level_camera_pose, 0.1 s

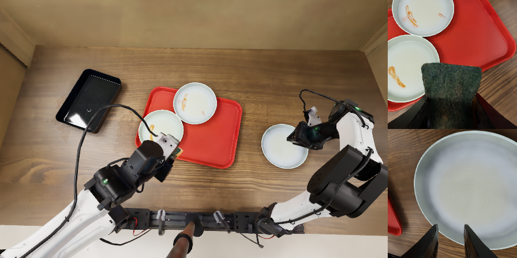R 358 789 230, -35 93 7, 88 36 -32, 26. L -87 691 155, 39 77 50, 80 -1 -60, 40. Camera 874, -1 94 33, 100 1 0
R589697308465593507588536468026 L478673289539577550580499440040

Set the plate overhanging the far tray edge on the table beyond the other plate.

R581695314467594509590535473026 L478673289539577550580499440000
